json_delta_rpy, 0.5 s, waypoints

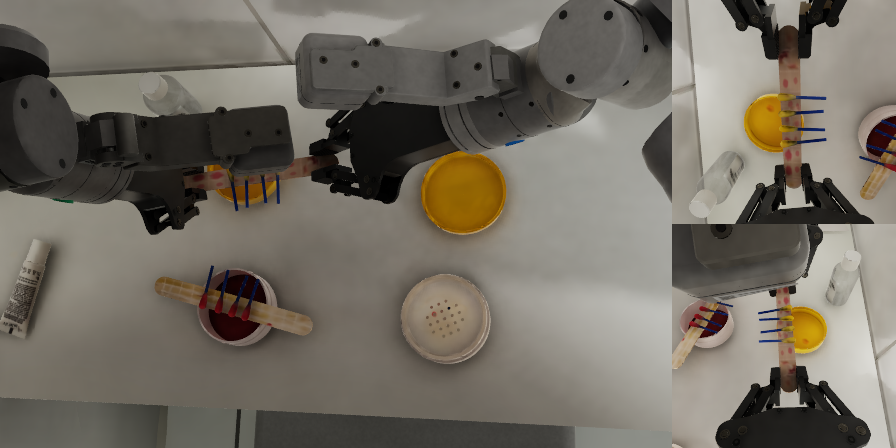R 355 -28 65, -7 84 -54, 99 10 3, 15. L 341 85 62, 17 -7 -98, -98 -15 -16, 15. Camera 154 -199 715, 22 23 -95, 4 -97 -23

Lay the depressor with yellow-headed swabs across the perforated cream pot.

{"right": {"position": {"x": -84.7, "y": -114.0, "z": -0.1}, "rotation": {"roll": -0.1, "pitch": 0.1, "yaw": 0.0}, "grip": 0.14}, "left": {"position": {"x": -84.2, "y": -114.2, "z": 1.1}, "rotation": {"roll": -0.1, "pitch": -0.2, "yaw": -0.6}, "grip": 0.15}}
